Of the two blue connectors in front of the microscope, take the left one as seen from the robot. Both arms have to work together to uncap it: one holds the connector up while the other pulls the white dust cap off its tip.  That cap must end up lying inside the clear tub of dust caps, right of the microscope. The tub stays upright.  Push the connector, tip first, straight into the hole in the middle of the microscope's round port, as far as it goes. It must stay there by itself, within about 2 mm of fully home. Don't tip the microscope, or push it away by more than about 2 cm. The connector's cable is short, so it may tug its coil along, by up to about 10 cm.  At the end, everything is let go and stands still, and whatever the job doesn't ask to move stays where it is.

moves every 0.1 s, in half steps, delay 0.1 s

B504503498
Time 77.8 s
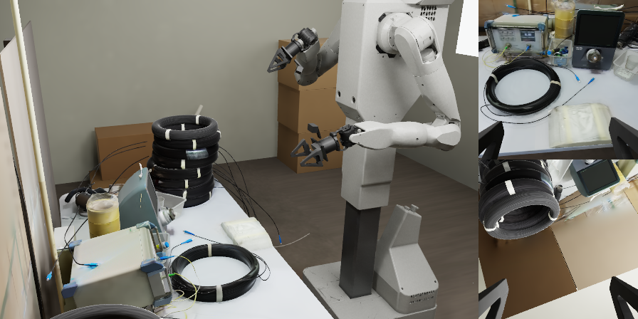C520 R529584764425561475500462407089e586611866 L548648653410535475473498596089e699638703 E500553

B507507497
B511510496
B513513495
B514514494
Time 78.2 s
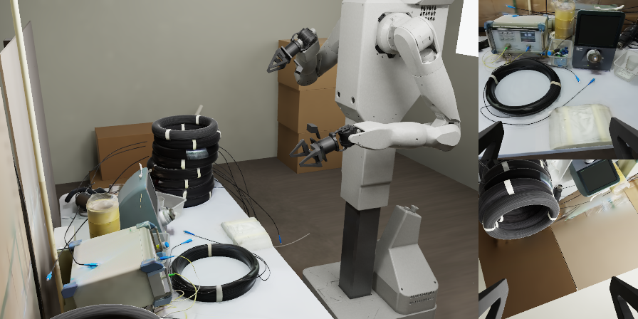C520 R528584763424561475500462407089e585611865 L547648652410535475473498596090e698638701 E500553

B514514494
B515514494
B515514494
B515514494
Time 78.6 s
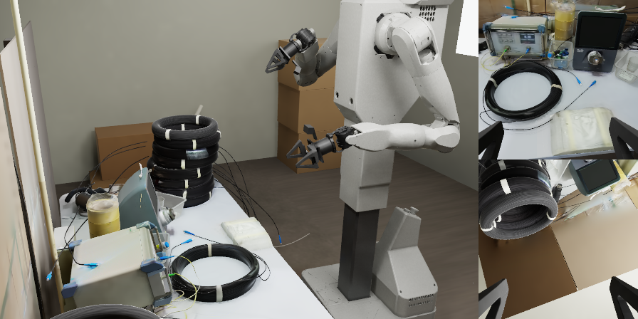C520 R526584761424561476499462407089e585611861 L543648649409535477474498597090e695638697 E500553

B515514495
B514514495
B514514494
B514514494
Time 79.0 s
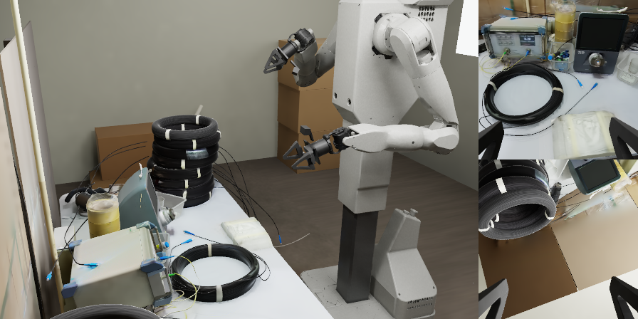C520 R523584758424561477498462407089e584611858 L540648645409535478476498597090e692638692 E500553

B514514494
B515514494
B515514495
B515514495
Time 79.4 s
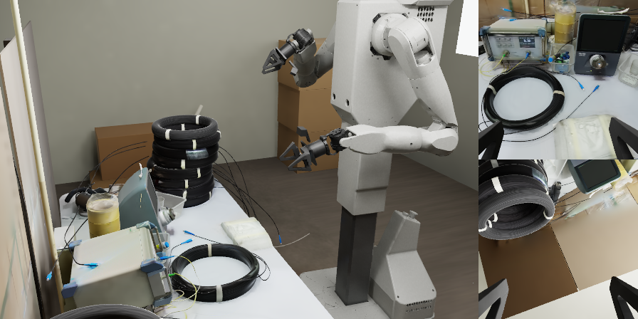C520 R521584755424561478496462408089e583611854 L536648642409535479477498597090e689638687 E500553

B514515495
B514515494
B514515494
B514514494
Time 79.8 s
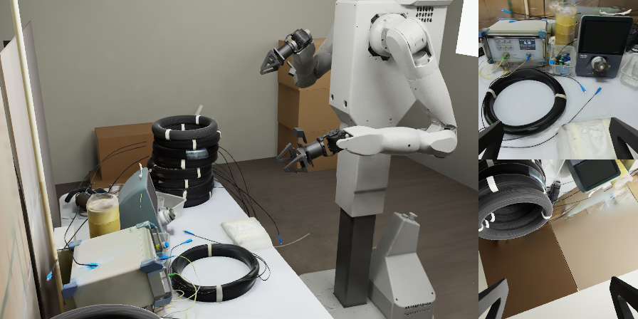C520 R519584752423561479495462408089e582611850 L533648639409535480478498598090e686638682 E500553

B515514495
B515514495
B515514495
B515514494
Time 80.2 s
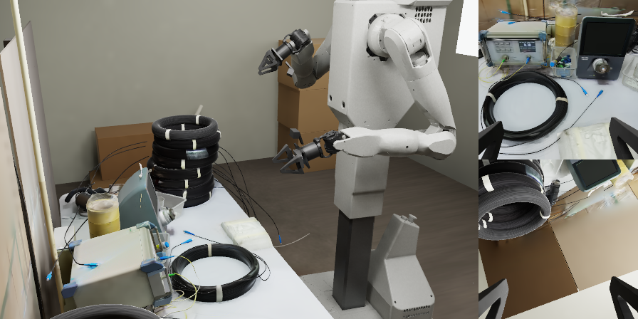C520 R517584749423561480494462408089e581611847 L529648636408535481479498598090e683638677 E500553

B514514494
B514514494
B514514494
B514514494
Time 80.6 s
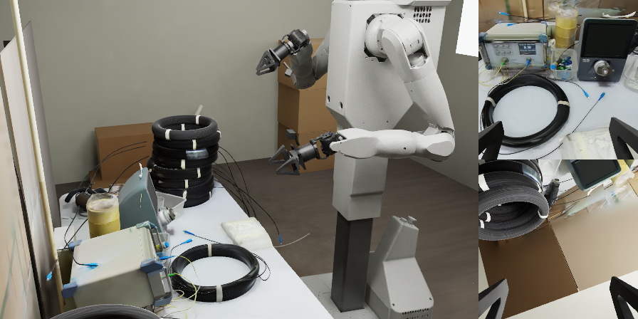C520 R514584746423561481493462408089e579611843 L525648633408535482480498598090e680638672 E500553

B514514495
B514514495
B514514495
B515514494
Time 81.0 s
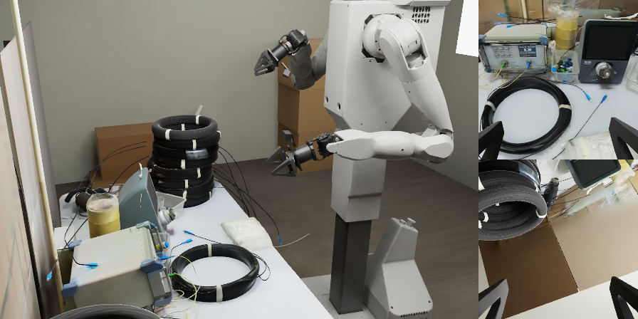C520 R512584743423561482492462408089e578611840 L522648630408535483481498598090e677638667 E500553

B515514494
B515515494
B514515494
B514515495
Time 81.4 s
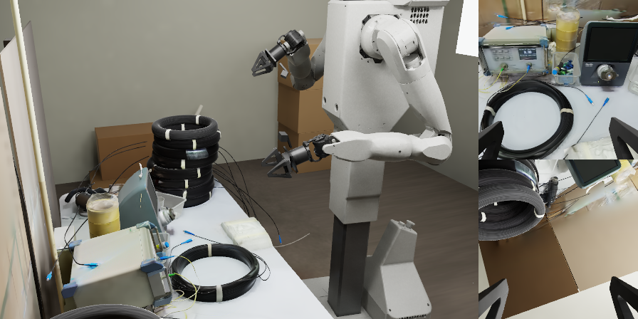C520 R510584741422561483491462408089e577611836 L518648628408535484483498598090e673638663 E500553

B514514495
B514514495
B515514494
B515514494
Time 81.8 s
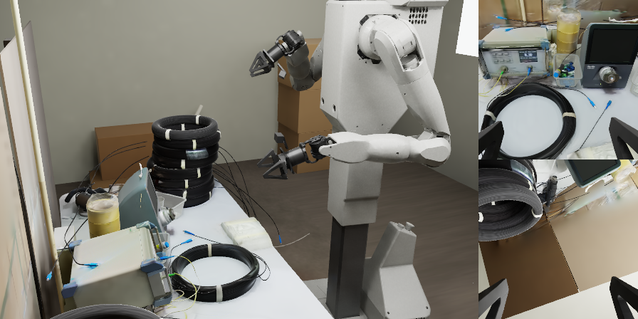C520 R507584738422561484490462408089e576611833 L515648625408535485484498599090e670638658 E500553

B515514494
B514514494
B514514495
B514514495
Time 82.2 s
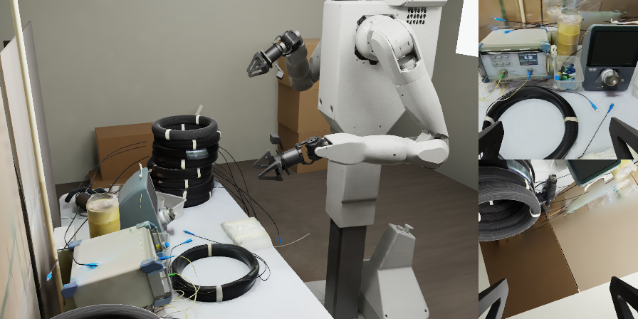C520 R505584735422561485489462408089e575611829 L511648622407535487485498599090e667638653 E500553

B514514495
B514514494
B514514494
B514514494
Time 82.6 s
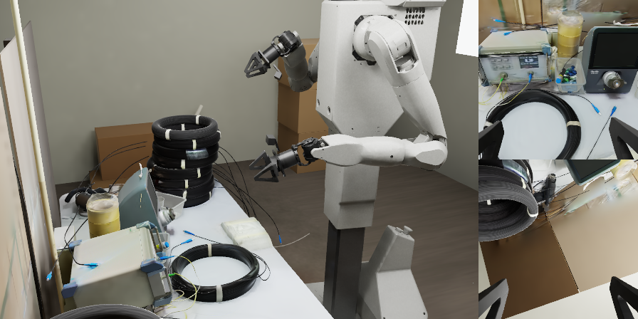C520 R503584732422561485488462408089e573611826 L507648619407535488486498599090e663638649 E500553

B515515494
B515515495
B515515495
B514514495
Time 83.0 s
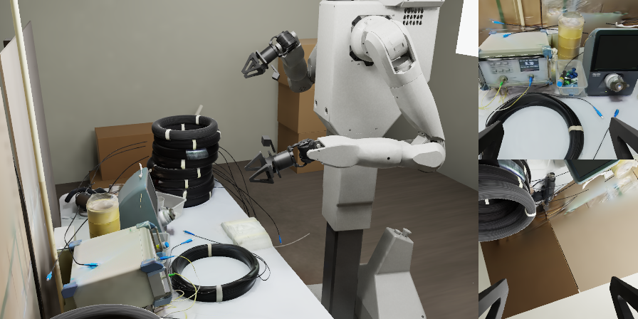C520 R500584730422561486487462408089e572611822 L503648616407535489487498599090e660638644 E500553

B514514494
B514514494
B514514494
B514514494
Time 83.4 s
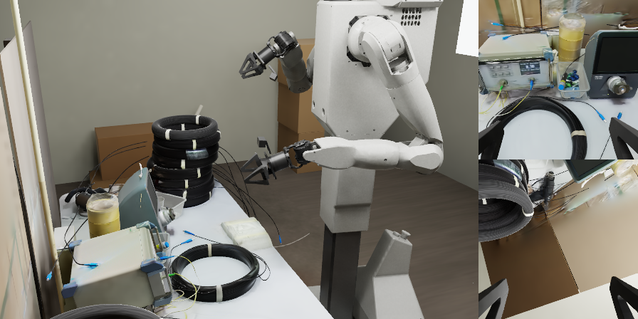C520 R498584727422561487485462409089e571611819 L499648614407535490489498599090e656638640 E500553

B514514495
B514514495
B514514495
B515514494
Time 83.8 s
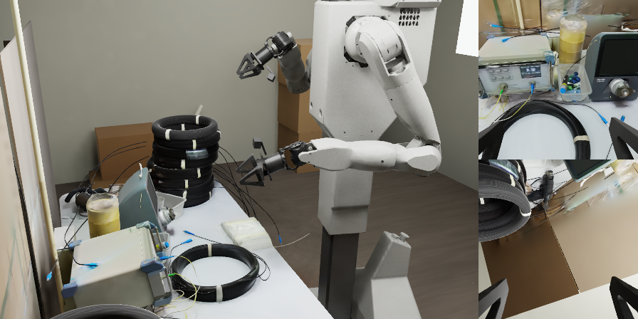C520 R495584725421561488484462409089e569611815 L495648611407535491490498599090e653638635 E500553

B515514494
B515515494
B514515494
B514515495
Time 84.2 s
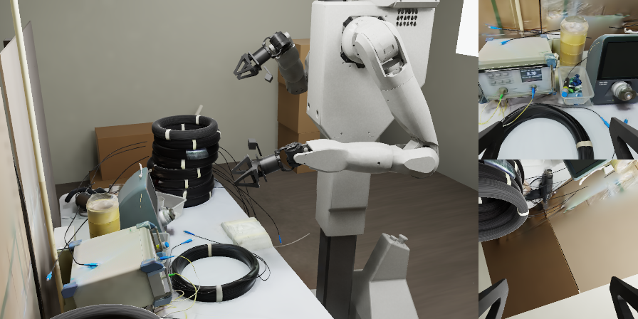C520 R492584722421561489483462409089e568611812 L491648609407535492491498600090e649638631 E500553

B514514495
B514514495
B514514494
B514514494
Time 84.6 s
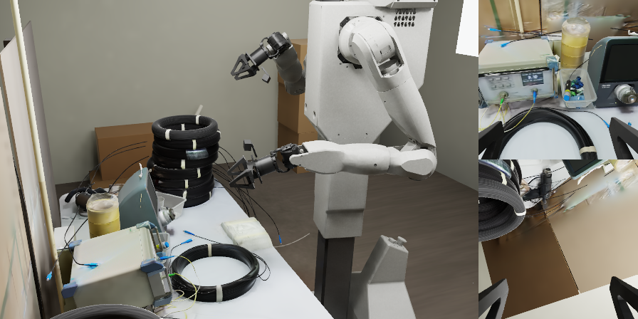C520 R490584719421561490482462409089e566611808 L487648606407535493492498600090e645638626 E500553

B514514494
B514514494
B514514495
B515514494
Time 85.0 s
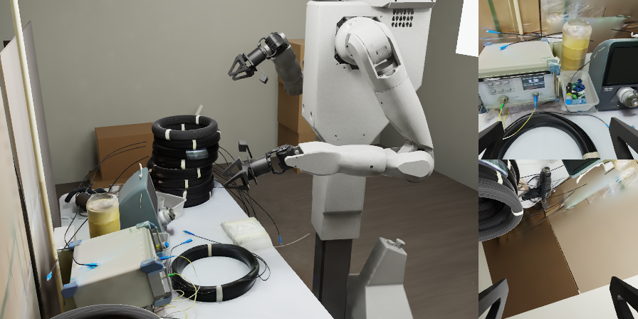C520 R487584717421561491481462409089e565611805 L483648604407535494493498600090e642638622 E500553

B515514494
B515515495
B514515494
B514515494
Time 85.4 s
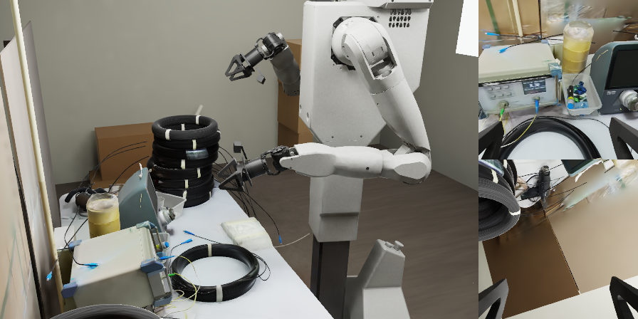C520 R485584715421561492480462410089e563611801 L479648601407535496495498600090e638638618 E500553

B514514494
B514514495
B514514495
B514514495
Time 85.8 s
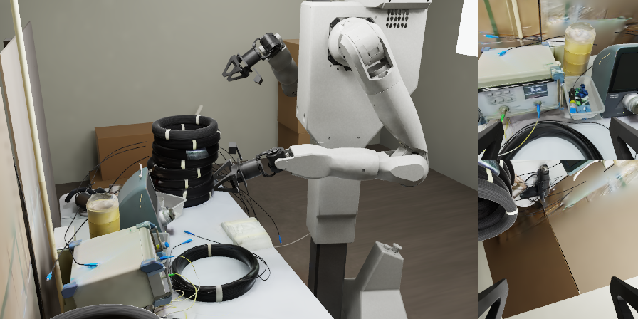C520 R482584712421561493479462410089e561611798 L475648599406535497496498600090e634638613 E500553

B514514494
B514514494
B511511496
B507508498
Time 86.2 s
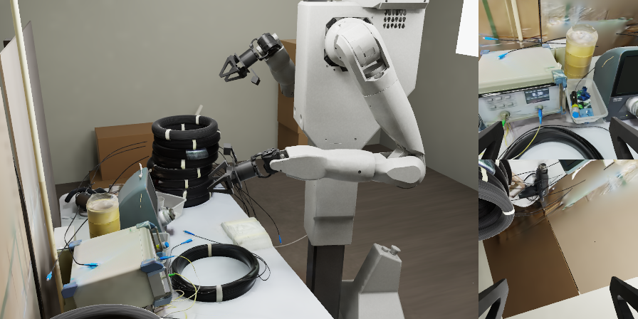C520 R479584710421561494478462410089e560611795 L471648597406535498497498600090e630638609 E500553

B504505499
hold
hold
hold
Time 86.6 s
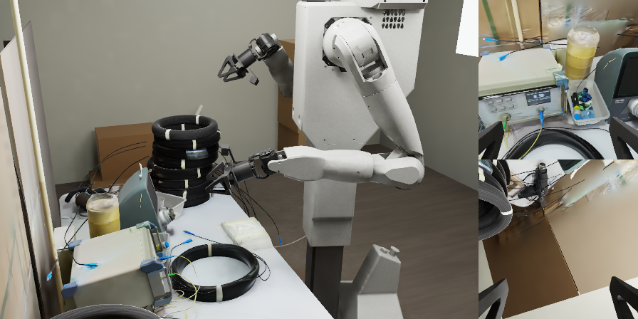C520 R478584709421561494478462410089e559611793 L470648596406535498497498600090e629638608 E500553

hold
R500502496498498498500e500500500
R497514484494496496500e500502498
R494530468487490489500e500506494
R493546451481486483500e503510490
R492556437473484478500e501514486
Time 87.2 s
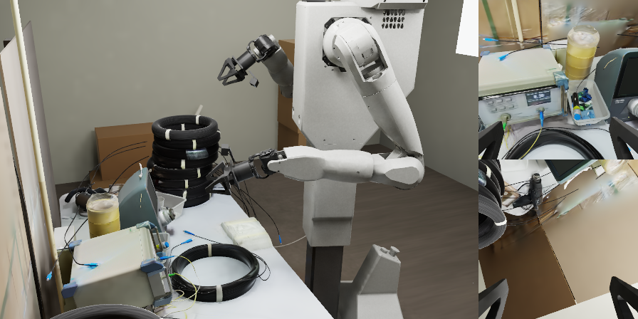C520 R478587704424564487480458411089e559612793 L470648596406535498497498600090e629638608 E500553

R495564420466480474500e501518484
R498566412458480469500e501520482
R500568406452482465500e501522480
R503566400448486463500e504524476
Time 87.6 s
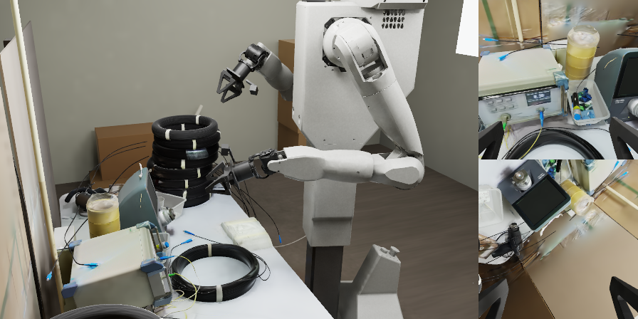C520 R478600687442570459483440422089e560615790 L470648596406535498497498600089e629638608 E500553

R505562398442490460500e502526474
R503552398439494458500e504526472
R496550406437500454500e504526472
R486550411435508452500e504526470
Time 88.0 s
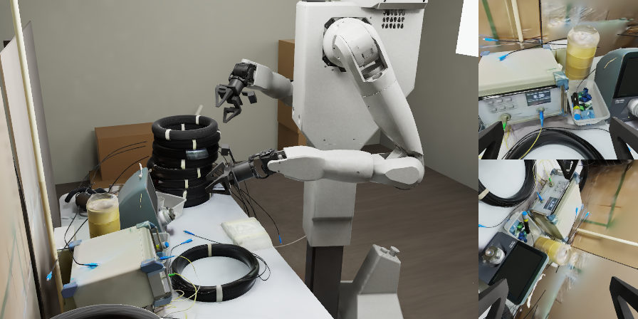C520 R480611666465559427467419451089e561619785 L470648596406535498497498600089e629638608 E500553

R473550424437518450500e504526468
R464556436441524448500e504526468
R455564447445530448500e504526466
R446580460451538449500e506526466
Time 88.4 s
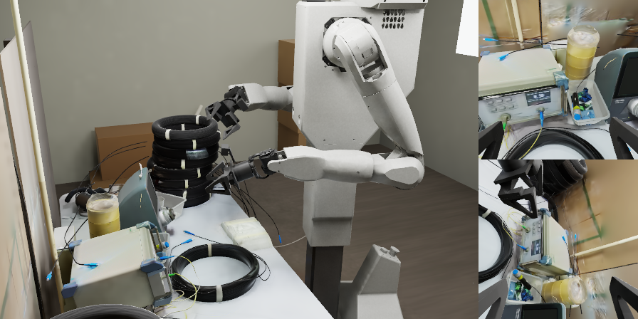C520 R475621651471532410435424494089e562624780 L470648596406535498497498600089e629638608 E500553

R441600476457544447500e506524468
R445618486465546448500e506522468
R450636499475548448500e506522468
R459646507481548449500e506520468
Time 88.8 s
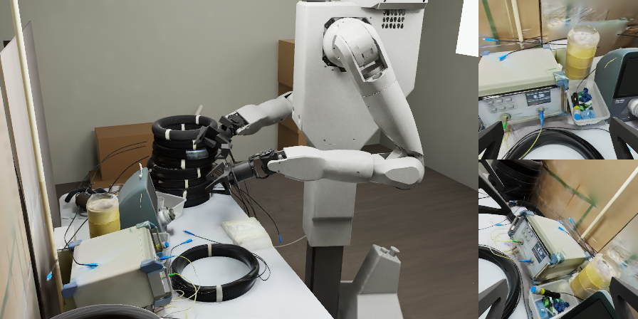C520 R464641647452519415417457537089e563629774 L470648596406535498497498600089e629638608 E500553

R473656516489548451500e504520470
R486662523497546454500e504518472
R500658528501544458500e506516474
R512650533504540462500e504514476
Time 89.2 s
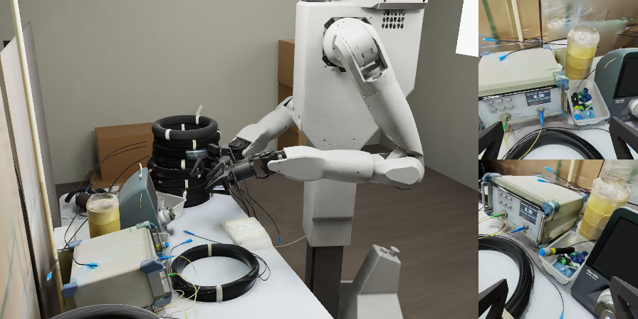C520 R459672651434533433427488567089e564632769 L470648596406535498497498600089e629638608 E500553

R522638533508534464500e503512478
R526622532512530469500e503510480
R526600528512524475500e501510482
R525578522509518481500e501508486
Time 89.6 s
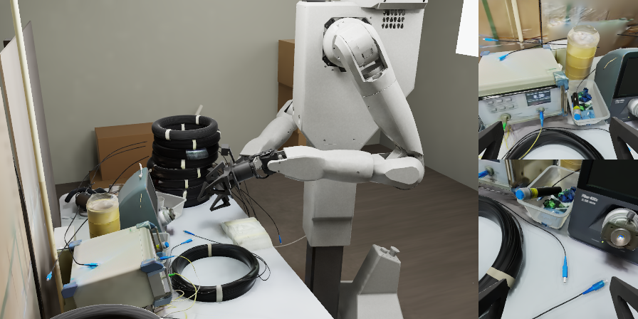C520 R463699658430553452443500582089e565635765 L470648596406535498497498600089e629638608 E500553

R521556517507514486500e501504490
R511534511505508492500e500502494
R504512502e500502496
hold
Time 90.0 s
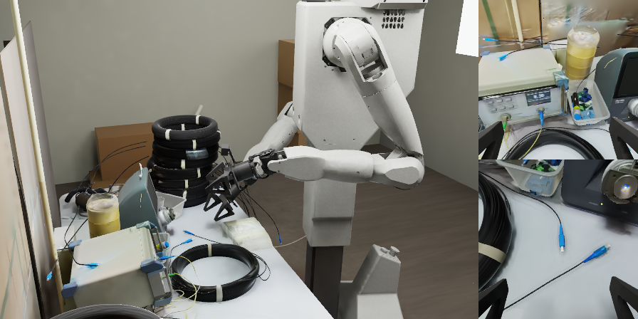C520 R467709661432561460450500587089e565636763 L470648596406535498497498600089e629638608 E500553

hold
hold
hold
R488512493500500500460 L493510510498516498500
R477524490500500500460 L487520517494532496500
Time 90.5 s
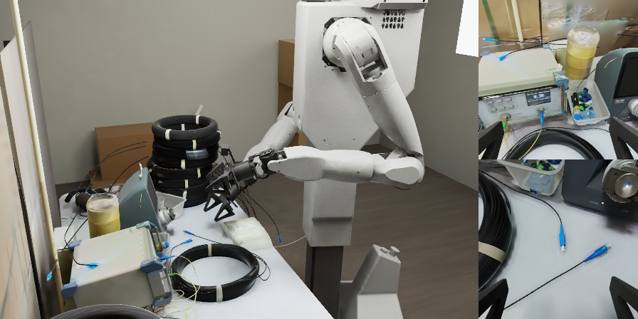C520 R467710661432562461450500587082e565636762 L470648596406535500499498600089e628638606 E500553

R467530488500498500460 L483526517490540495500
R465526484498498502470 L481522513488538497500
R467526484498498502486 L481522517490538495500
R469528484 L481524519492540495500
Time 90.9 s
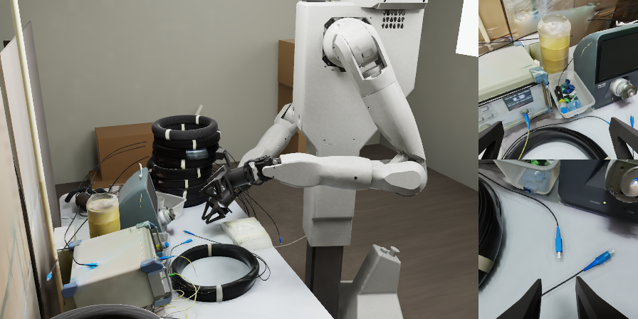C520 R461716659432562460450501587027e561638757 L468653600410539521524502597089e625638590 E500553

R471530482 L481522517492540495500
R469528482 L479522513490538497500
R471526484500498500500 L481520515490536497500
R475520484 L483516511492530497500
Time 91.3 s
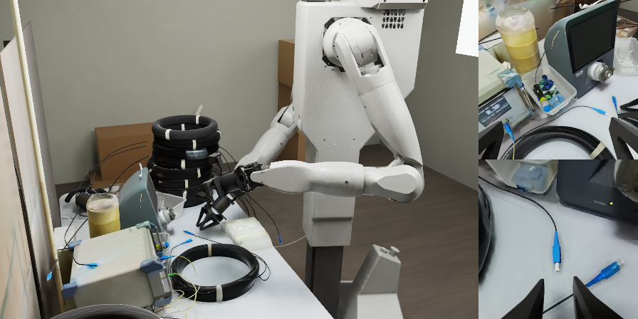C520 R456722657432562460450501587025e558639751 L465659605421544543550505587089e616637574 E500553

R479516491 L486512505494524498500
R486508493 L490506501496512500500
R490508493 L492506503498510500500
R492508493 L493506508498512500500
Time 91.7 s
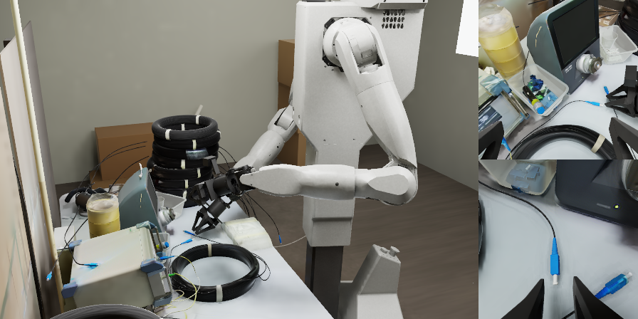C520 R452725655432562460450501586025e555640747 L462661606428546552561507579089e609636565 E500553

R490510493500496500500 L495510510498516498500
R489508491 L490504501496514500500
R486508493 L490504501496514500500
R488506495 L492506503496512498500
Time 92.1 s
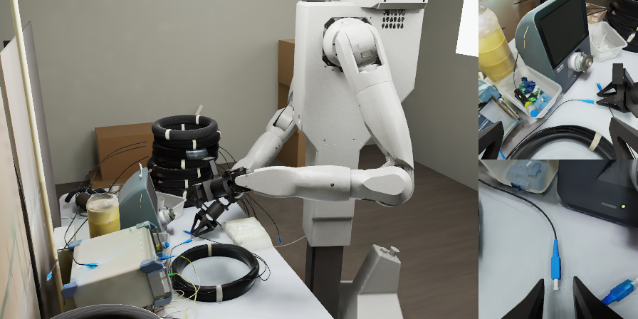C520 R451727655433562459448501586025e553640745 L462663608434548558569507572089e606635562 E500553

R494504496 L496504504498506498500
R498502496
hold
hold
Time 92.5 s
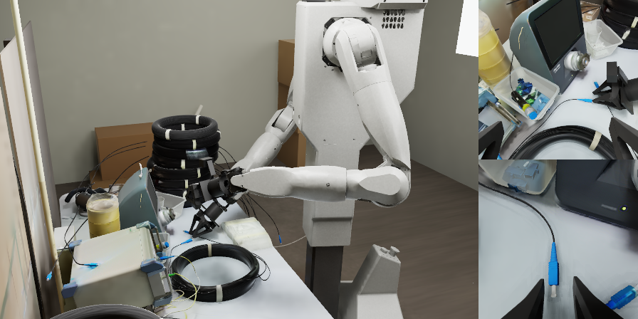C520 R449728654433562459449501586025e552640744 L461663609436548560571507570089e603635560 E500553

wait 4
R496506496
R495512492
R493512490
R497506492
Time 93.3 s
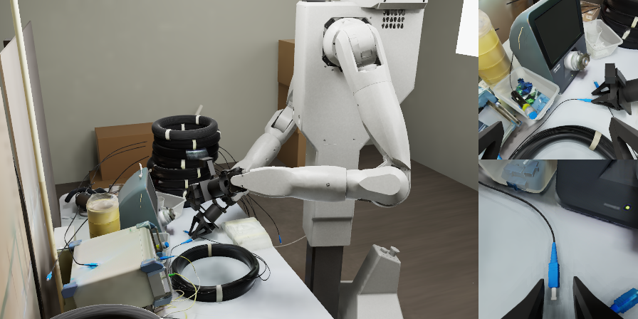C520 R449729653433562459448501586025e551641742 L461663609436548560571507570089e603635560 E500553

R495506492
R494510496
R494508496
R496504494
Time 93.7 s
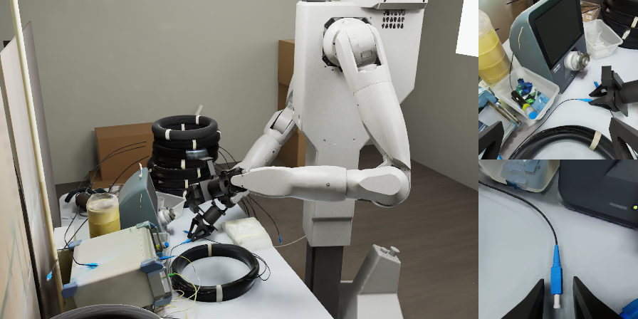C520 R448731652433562459448501586025e550641740 L461663609436548560571507570089e603635560 E500553

R495506492
R496506496
hold
hold
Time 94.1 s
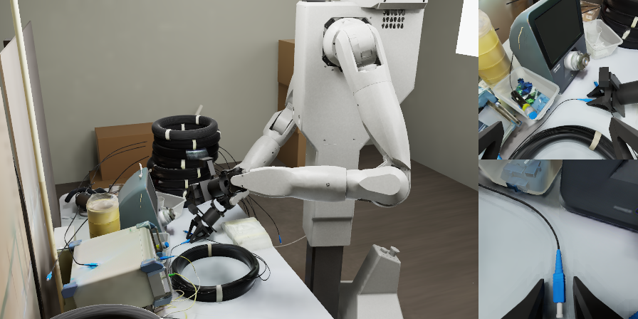C520 R447732651433561459448501586025e550641738 L461663609436548560571507570089e603634560 E500553

hold
hold
R500500502500500500474
R500500502500500500474
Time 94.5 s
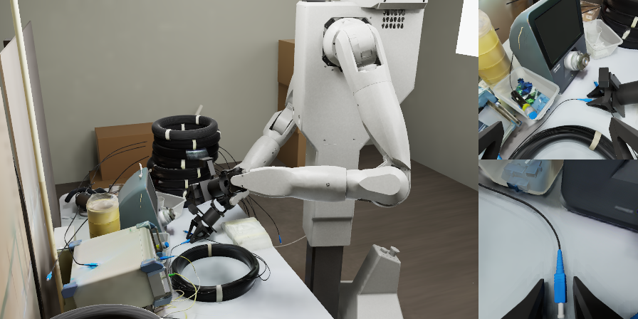C520 R447732651433561458448501586019e550641738 L461663609436548560571507570089e603634560 E500553

R500500502500500500487
R500500500500500500491
R500500500500500500491
R500500500500502500491
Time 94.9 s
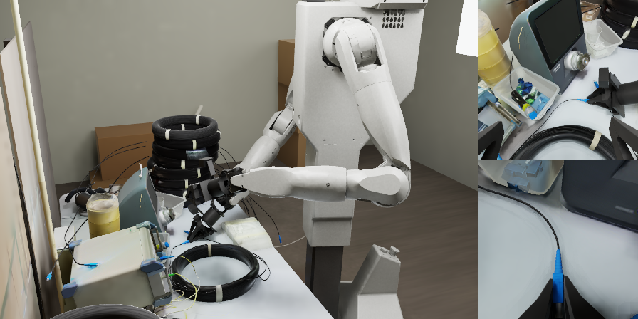C520 R447732651433561458448501585009e550641738 L461663609436548560571507570089e603634560 E500553

hold
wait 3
R502470498500496500491 L495516508498514500460
R504440498500492502491 L491532515496528498460
R500444500498494502491 L488524505494522498460
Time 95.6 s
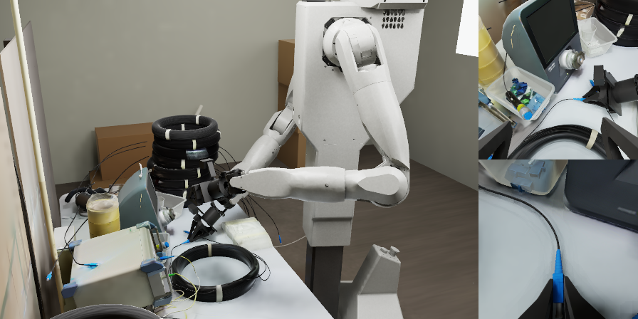C520 R448729649434562457447501585010e550641739 L462666611442550564576506564065e601634558 E500553

R503466508500486502491 L480516499494520500470
R510478505500476502491 L481524509494528500486
R512474503498470502491 L483542515492534497500
R504472504498472504491 L475534510492534497500
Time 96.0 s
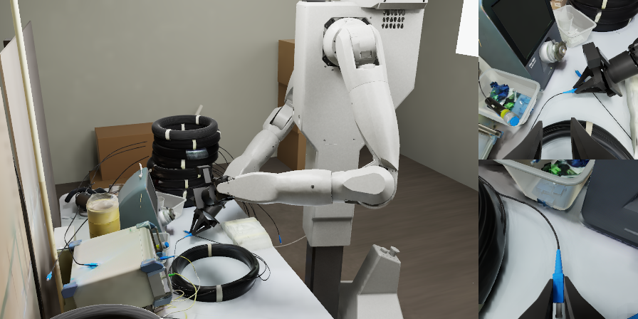C520 R451722648440561448436502577010e549638747 L461673614456553572587506548024e590633554 E500553

R502474502500472504491 L473530510494534500500
R506478498500470504491 L471530510494534500500
R508480497498470504491 L475532512494534498500
R506480498498470504491 L477534515494534498500
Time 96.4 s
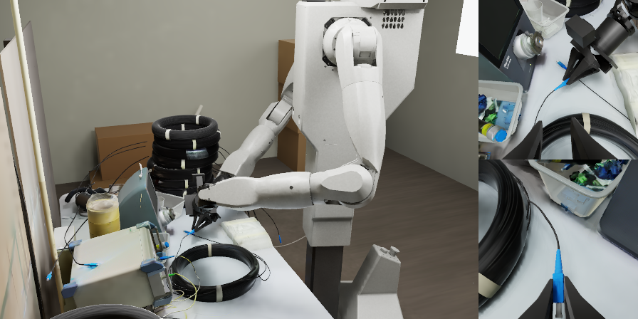C520 R453718647451559436422502562009e544635753 L458682617477558578597505525024e576632553 E500553

R506480500498470504491 L473530516494534500500
R504480500498472504491 L473530520494534500500
R498486502498484504491 L479514517498520500500
R500488502500486502491 L479510515498516500500
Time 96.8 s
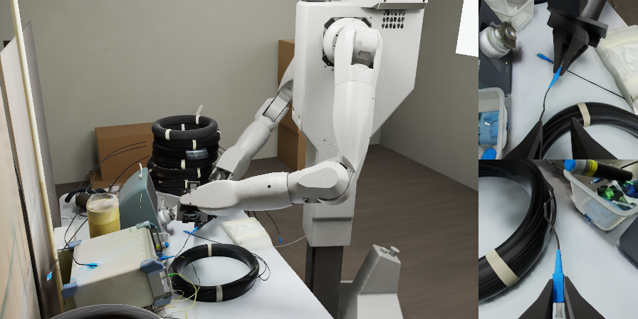C520 R455714646463557426411502546009e540632756 L456689620497562578600503501024e562631556 E500553

R508492499500482502491 L487516515498520500500
R510492499500480502491 L489526513496522498500
R498492504498490502491 L485506515500512500500
R494492504498492502491 L485502515500510500500
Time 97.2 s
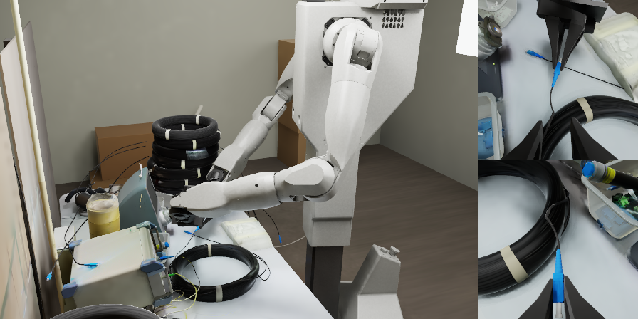C520 R457713645471556422407501536009e537630757 L454694621508564577599501489024e553630560 E500553

R502496502500490500491 L491506511500512500500
R506496500500490500491 L494514508498512500500
R502492502500490502491 L491508513500512500500
R500492502500490502491 L491508513500512500500
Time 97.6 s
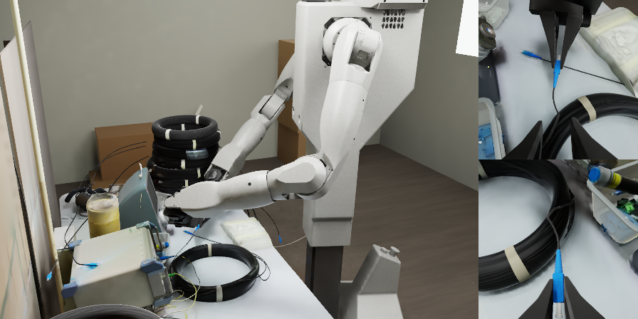C520 R458712644476555420405501530009e536629758 L453696622514564575598500482024e548630563 E500553

R502494502500490502491 L491508513500512500500
R502496502500494500491 L493504510500506500500
L495498508
R502502504 L498498506
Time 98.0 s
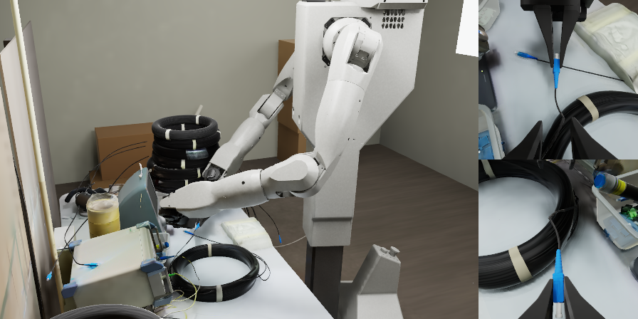C520 R458711644479555419403501526009e534628758 L452698623519565574597500476024e544630565 E500553

R504502504
R502502504 L498498504
L498498504
L498498504
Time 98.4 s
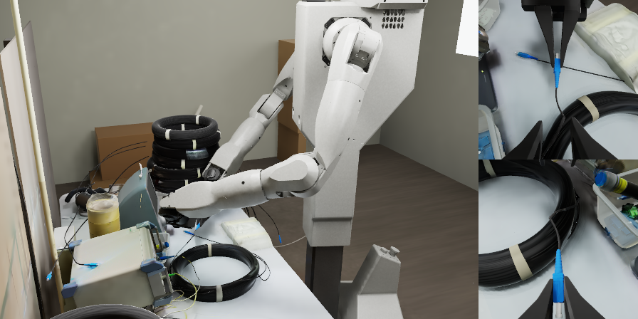C520 R458711645479555419403501525009e534628758 L452698623519565574597500476024e544630565 E500553

hold
hold
hold
hold
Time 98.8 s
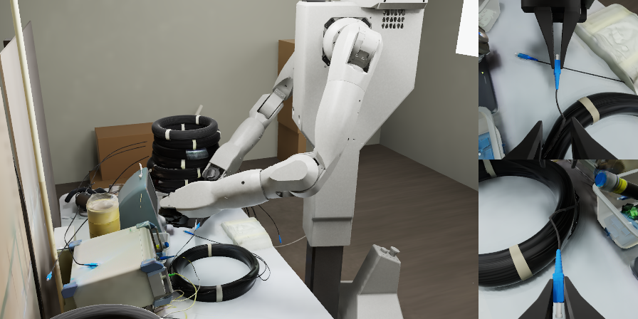C520 R458711645480555419403501525009e534628758 L452698624519565574597500476024e544630566 E500553

L500498504e498498500
L499498514500502502500e492494497
L496498528502504502500e482488493
L493496540504506502500e473482490
L489494541504504504500e467476486
L488496533504502504500e463470480
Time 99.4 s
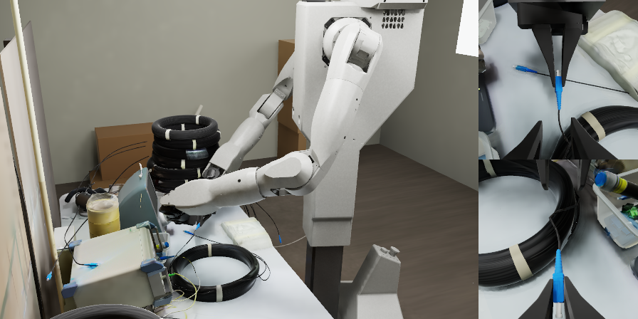C520 R458711645480555419403501525009e534628758 L453698633521563575596501472024e541628565 E500553

L494502526502502502500e461466477
L497508518e461462477
L495510510e461460475
L496512498e461458475
